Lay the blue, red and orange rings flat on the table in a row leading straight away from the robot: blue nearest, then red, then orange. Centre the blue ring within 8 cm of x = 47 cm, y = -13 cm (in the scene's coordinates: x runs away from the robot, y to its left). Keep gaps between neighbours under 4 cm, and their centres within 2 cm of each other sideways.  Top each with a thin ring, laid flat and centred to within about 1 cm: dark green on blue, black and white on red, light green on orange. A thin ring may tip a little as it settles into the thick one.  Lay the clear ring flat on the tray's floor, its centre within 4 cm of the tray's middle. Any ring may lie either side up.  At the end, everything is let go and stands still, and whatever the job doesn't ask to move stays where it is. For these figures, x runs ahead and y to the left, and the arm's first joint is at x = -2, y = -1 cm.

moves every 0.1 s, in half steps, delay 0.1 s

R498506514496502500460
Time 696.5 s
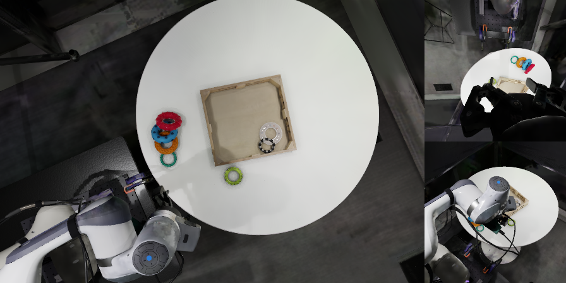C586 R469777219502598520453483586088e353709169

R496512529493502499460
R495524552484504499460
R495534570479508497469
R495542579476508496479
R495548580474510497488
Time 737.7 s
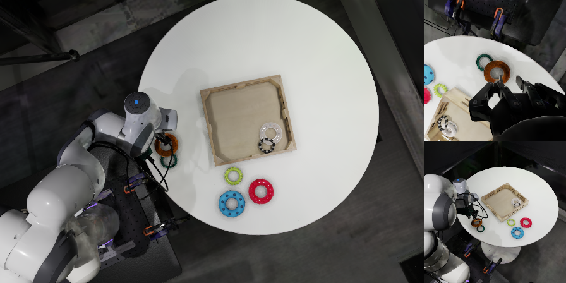C586 R449838274501598483430513570043e401697207

R503498496
R501498497
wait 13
R498500496
hold
hold
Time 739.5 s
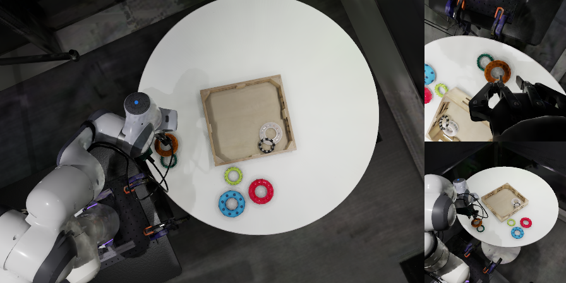C586 R450837274502598483430514570043e401697206

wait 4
R499512498
R500526496
R502538495
R504548498
R505550502
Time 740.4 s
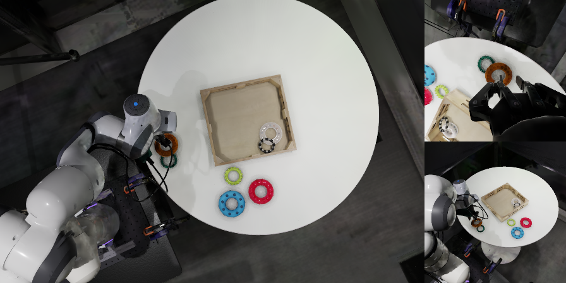C586 R449839272502598481429515569043e401697206

R505548506
R504540509
R505532511
R505524511
R505520511
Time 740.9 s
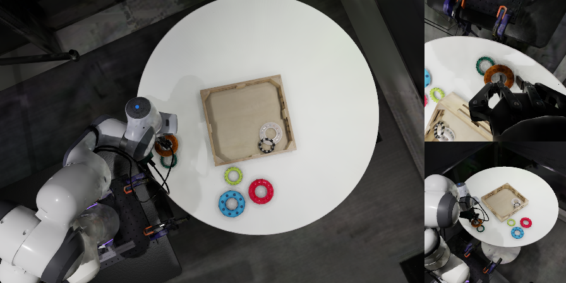C586 R449844271502598481429515569043e404698208

R505516511504502498460
R505516511504502498460
R505516511504504498460
R504516512504504498469
R503516510503502501477
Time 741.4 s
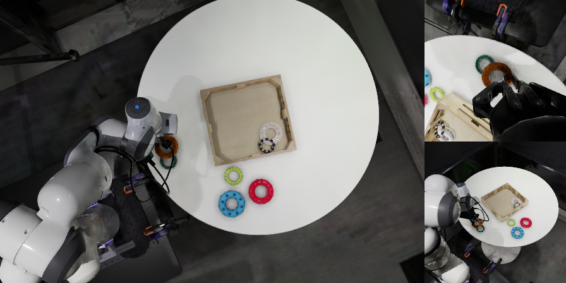C586 R450844271503598482429515569023e405698209

R499516507503502501477
R499516507501500502477
R498516505
R498516505
R496516506
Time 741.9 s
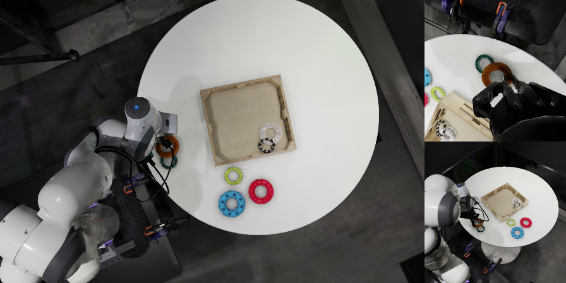C586 R450844272504598482430515570022e405698208

R496516506
R496504506
R496492506
R496474504
R496456504
R496456504
R496460502
R494468501
R491474500
R490478498
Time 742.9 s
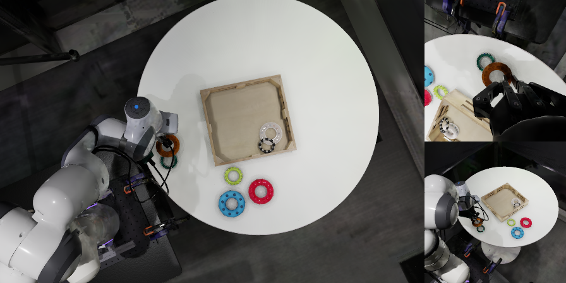C586 R451842272504598483431515571021e403698207

R490478498
R494480501
R496486502
R498492501
hold
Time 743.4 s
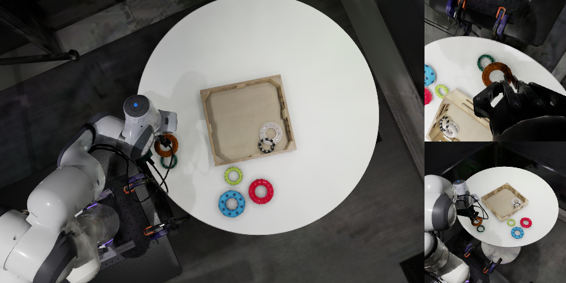C586 R450839272503598482430515570020e401697206

hold
R502504499
R502504499
R502504499
R500504500
R500504500
R500504500
R500504500
R500504500
R500504500
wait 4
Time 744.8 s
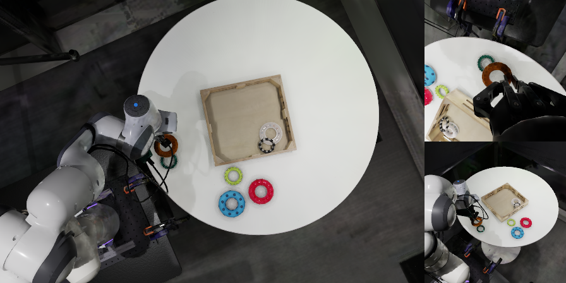C586 R450839272502598482430514570020e401697206

hold
R517494498
R530488494502500499490
R556478488504500500490
R574470483
R585462478
R589458476504502498490
R586456475
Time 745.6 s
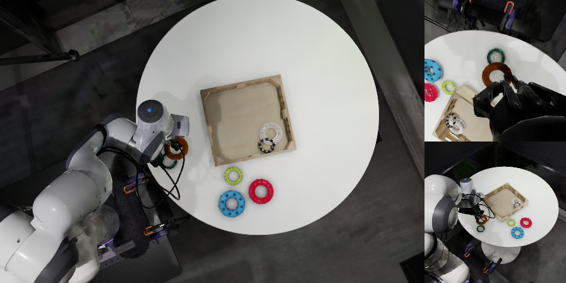C586 R461836269502599484430513570020e403697205

R583456474502500499490
R583458474
R583462474502498499490
R586468475
R589476476503500501490
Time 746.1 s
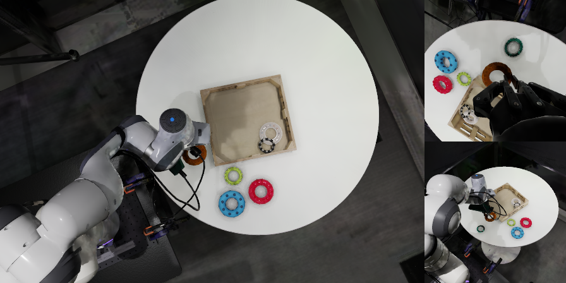C586 R477829264503599487430511571020e405697203

R589486478
R592494479
R593500480
R595502479501498502490
R597502479
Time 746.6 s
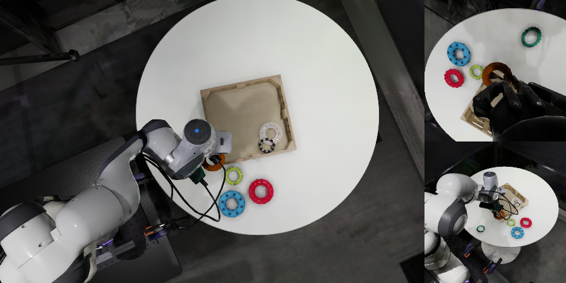C586 R494826259503599490431509571020e411699203

R598502478
R601502479500498500490
R601502479
R601500479
R599500479498498501490
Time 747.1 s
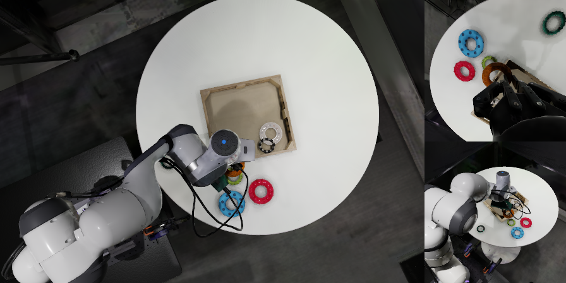C586 R511827254503600492431508572020e420702204

R599500479
R601502479500498500490
R602504480
R602508480
R600514481501500502490
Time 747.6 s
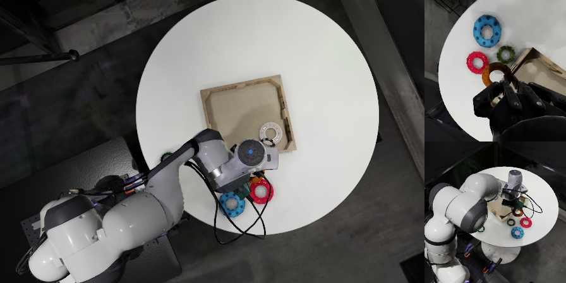C586 R528827249504600493430507571020e430706205

R599518484
R598526485504500503490
R597530488
R595538488
R589540491504500503490
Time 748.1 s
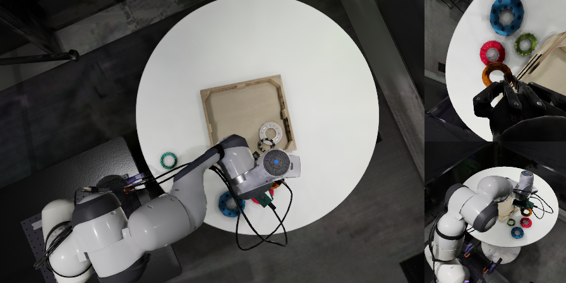C586 R545830243504600494430507571020e441714205

R566532498
R558530500
R550526502
R547522504504500503490
R536516504
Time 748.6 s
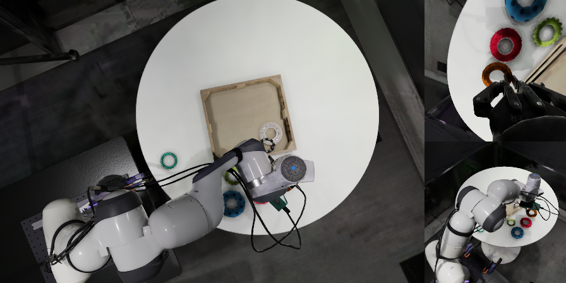C586 R556837241504600495430506571020e450722206

R527518504
R519520506
R513520507
R511518508
R509516509
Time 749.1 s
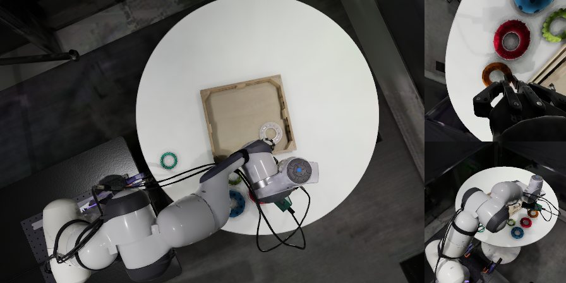C586 R560841240503600496430505571020e454726206

R508516507
R508512507
R510510506
R511510508
R511506508
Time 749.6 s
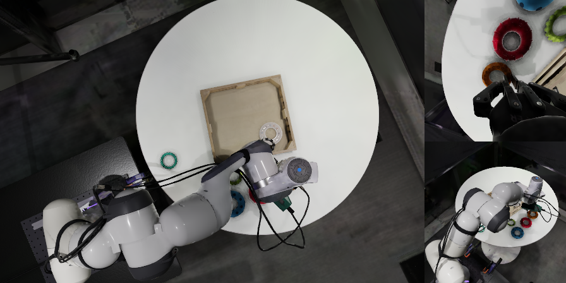C586 R559844240502600496430504571020e455728207

R512504510
R512502510
R512502510
R511502508
R511502508
R509502509
R508502507
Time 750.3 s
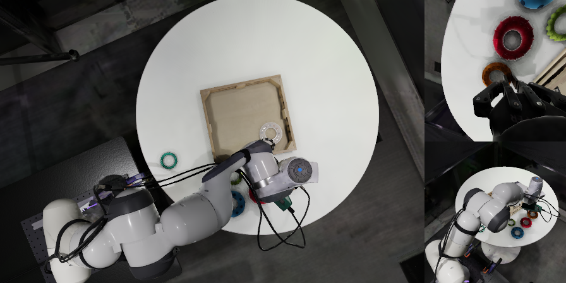C586 R560844240502600496430504572020e455728207

R504502507501500497515
R502502504502500499515
R499502503500500500515
R496500502500500500508
hold
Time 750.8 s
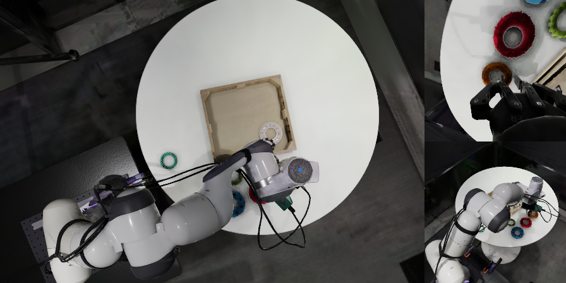C586 R561845241503600497430504572035e456729207

hold
R497496499
R499496498
R499496498
R499496498
R498496496
R498498496
R498498496
R498498496
R498498496
R497498499
R497498499
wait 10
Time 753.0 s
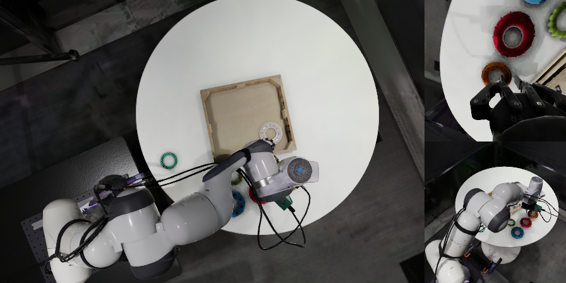C586 R561845241503600497430504571035e456728207

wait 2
R500480500
R500462500
R496444506501510502500
R489436510504522503500
R482442522504536504500
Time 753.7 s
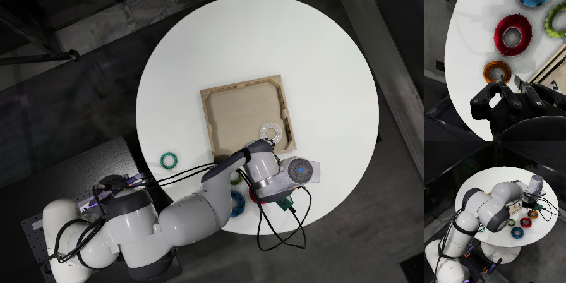C586 R561840241504600497432505573035e454727207

R479452530506546504500
R474466542505550506494
R469474549505554506494
R468482556505554506500
R467484559507556505500
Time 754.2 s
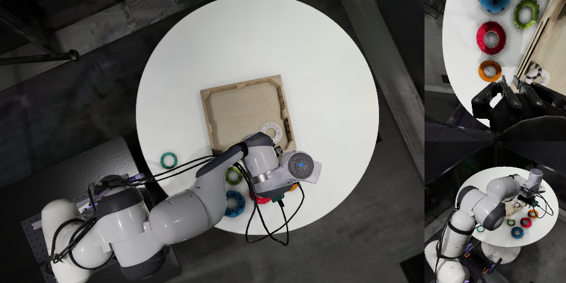C586 R558831249503600501456500590028e450723209

R468488556507556505500
R469490554507556505500
R471492550507556505500
R475494548506554504500
R483498533504538503500
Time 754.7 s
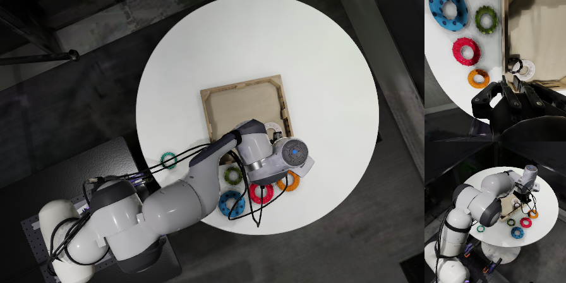C586 R553829260502600505489495599028e448721212

R486502530504534503500
R488504526505532502500
R490506525505530502500
R492506524504526500500
R496504518503518501500
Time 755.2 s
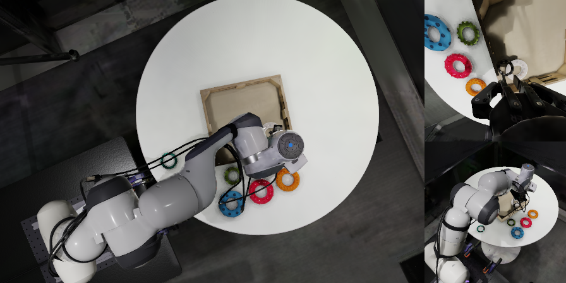C586 R550829266502600507511492599028e446721215

R495506516503516501500
R495506516503516501500
R496508518503518501500
R494510519504520500500
R496508518502516499500
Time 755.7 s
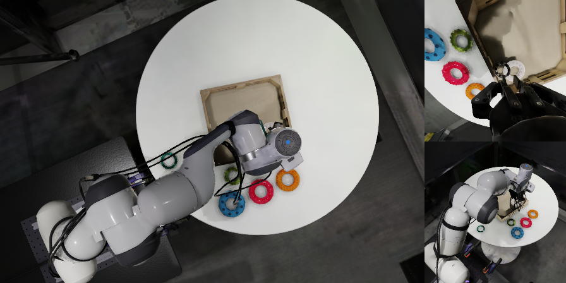C586 R549829269503600508521491597028e446721216

R496508511502510499500
R499504507
R500502504
hold
hold
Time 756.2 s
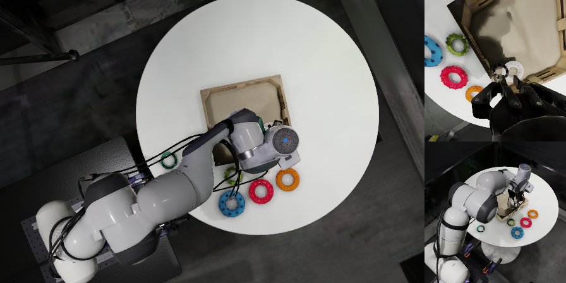C586 R549830270504600509526491596028e445721217

hold
hold
hold
hold
hold
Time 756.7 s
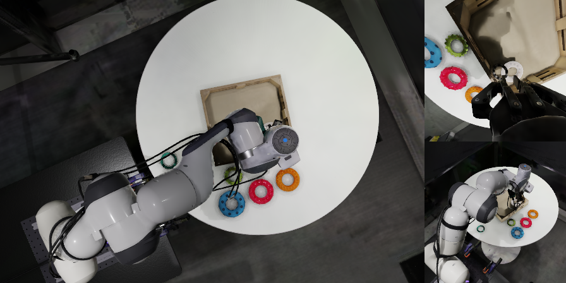C586 R548830271504600509526490596028e446721217

hold
R503518501
R504534503
R504548504
R506560508
R509556509
R509548509
R511534508
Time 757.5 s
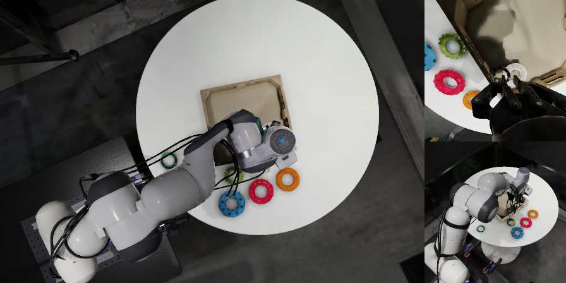C586 R548837271504600509527490596028e447723218

R510524506
R510514506
R510510506
R510510506
R510510506
R510510506
R510508506
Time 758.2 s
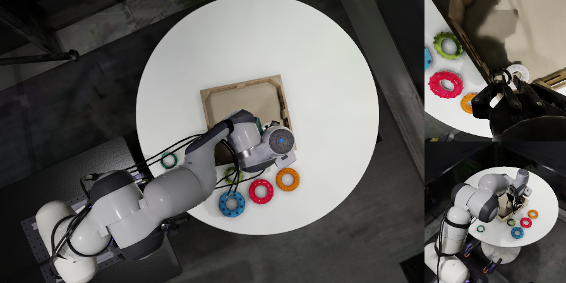C586 R548840271504600509527490596028e448724218

R510506506
R509502504
R505500502500500500471
R503500501500500500471
R500498500500500500474
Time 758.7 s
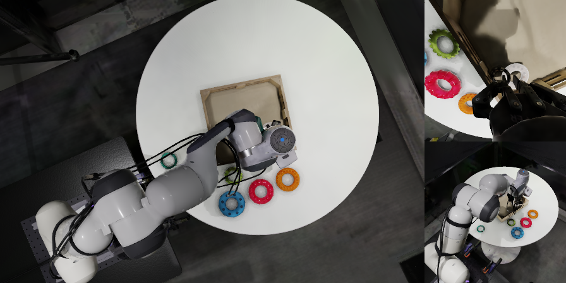C586 R549841272504599509527490596021e449725219

R499498498501500502483
R497498499501500502489
R496500497499500503489
R496500497498498501489
R496500497
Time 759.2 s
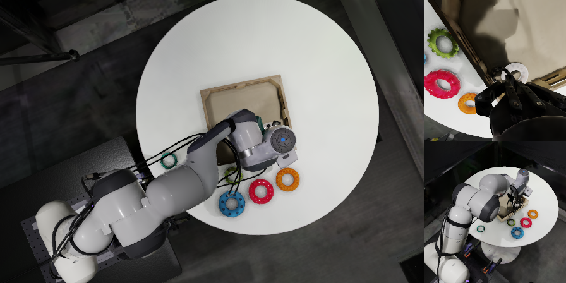C586 R549841272504599510527490596011e449726219

R496500497
R496500497
R496500497
R499486498
R499472498
R499446498
R498422496
R496408493
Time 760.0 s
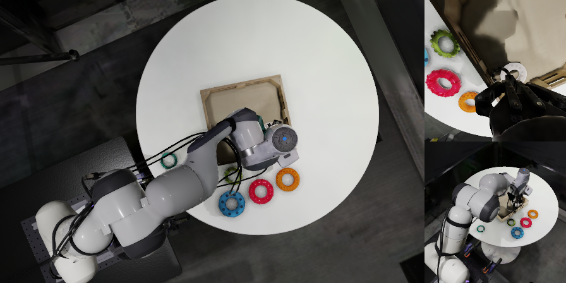C586 R550838272503600509527490596011e449725219

R494402492
R491428491
R491458491
R492484493
R494496492
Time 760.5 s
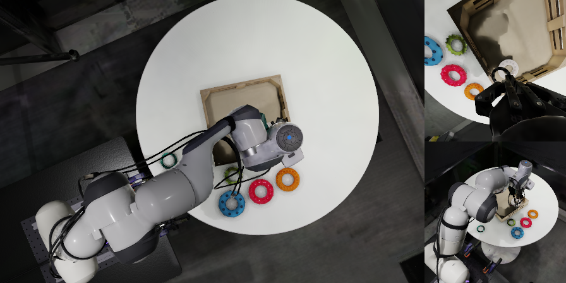C586 R550825273503599510526490596011e445721217

R494498492
R494498492
R495498494
R495498494
R495498494
R496496496
R496496497
R497496499
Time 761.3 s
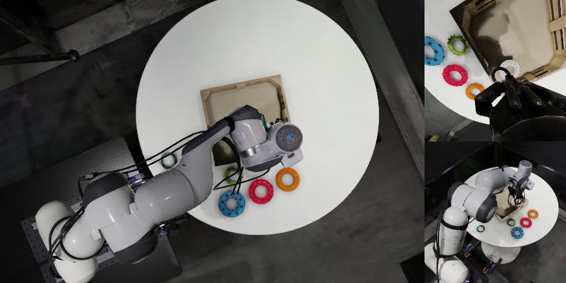C586 R549825272503600509526491596011e445720217

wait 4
R504502503
R504502503
R504502503
R504502503
R504502503
R503502501
hold
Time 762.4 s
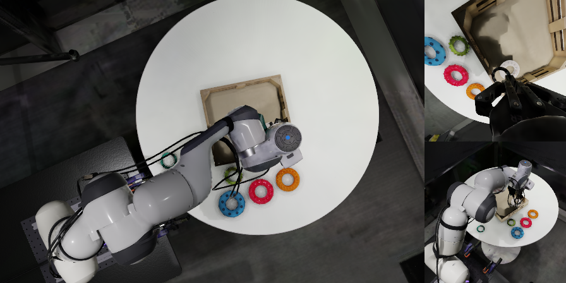C586 R549824271503600509526491596011e444720217

hold
hold
R501502484498504501490
R498502470496506502490
R496502444494510505490
R491500424490512507490
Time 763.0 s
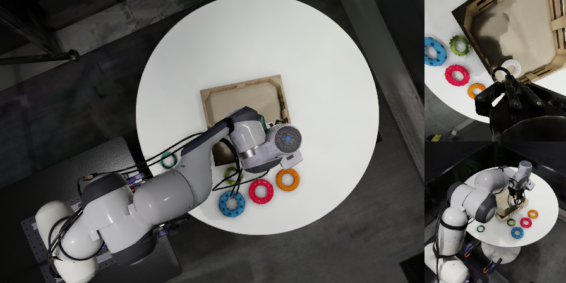C586 R549825269504600508528491596011e444720216

R488498417487516509490
R480498416484518513490
R478500415485518514490
R477502413485518514490
R478506411486518512490
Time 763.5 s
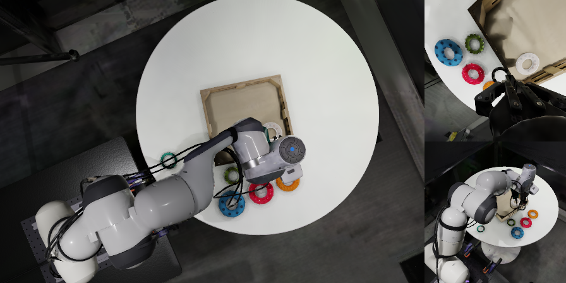C586 R549827255500600499538501593011e444719215

R478508411486520512490
R475512410485520514490
R475512414485518514490
R480506438490512512490
R483510448492512511490
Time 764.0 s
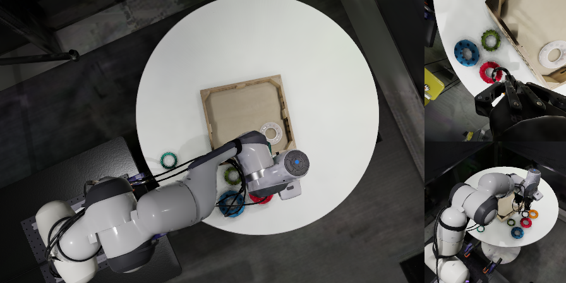C586 R548830238494599490549512587011e445719213

R484512454491512509490
R485514456491510509490
R488512468493508508490
R492516479496504509490
R494520487497502508490
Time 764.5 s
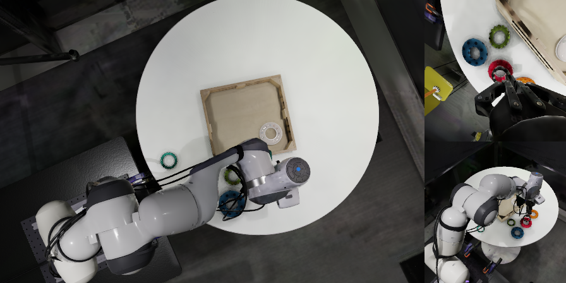C586 R546832230491599486554517583011e445719212

R496522491498502505490
R496520493
R497520495
R500520496
R503518496
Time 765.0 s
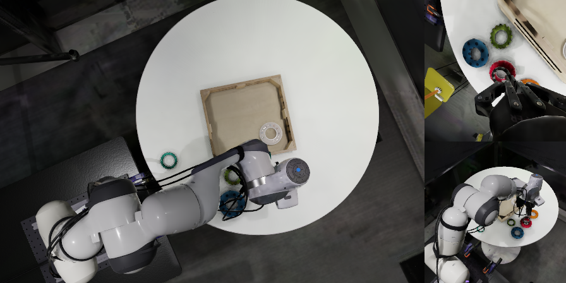C586 R545835229489598485554519582011e446720213

R504518498
R505516497
R505514497
R505510497
R505508497
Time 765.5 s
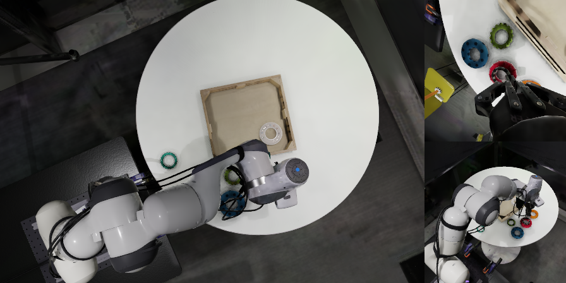C586 R545837229489598484554519582011e447721213

R504506500
R504506500
R504504500
R504504500
R504502503
R504500504501498502515
R503498505501498502515
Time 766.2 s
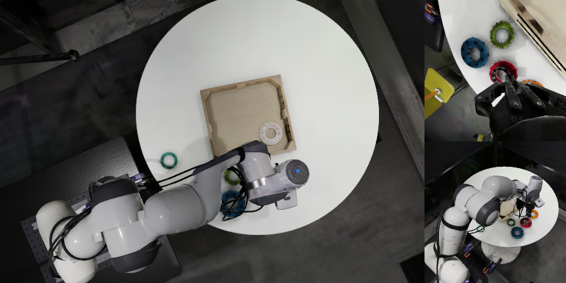C586 R545838228489598484554519582011e447721213

R504498504501498502515
R501498502501500502507
hold
hold
R496500500
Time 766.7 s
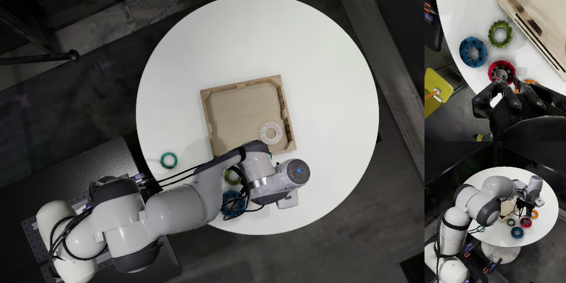C586 R546838229489598485554519582026e448722213

R496498500
R496498500
hold
hold
hold
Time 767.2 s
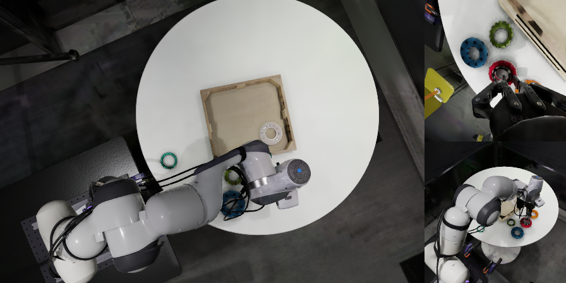C586 R545838229488598485554519582026e448722213

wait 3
R501484506
R504468507
R505458529502490499500
R505454547505480497500
R503458568508472498516
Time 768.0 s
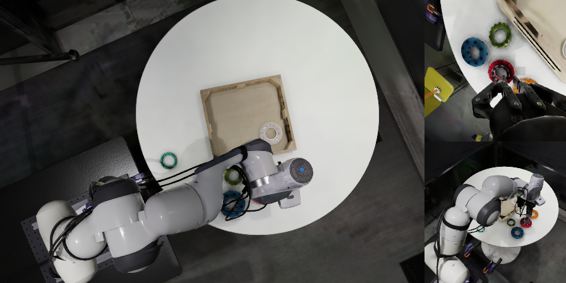C586 R547835231488598485552519583026e448722213

R498462577508466498516
R499472583507464496514
R500478585505462497505
R502488584505462497500
R505494582507462496500
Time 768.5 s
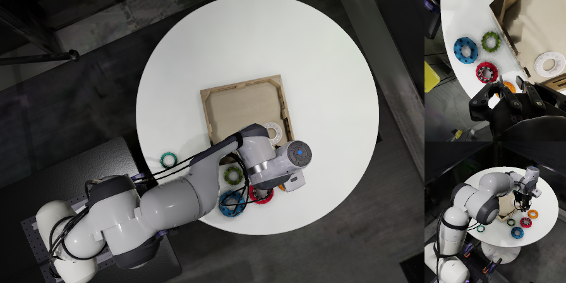C586 R547830246492599489533513594042e447721215

R510502582506462495500
R512508583506464495500
R517514588506462495500
R521518590507462492500
R525524590507462492500
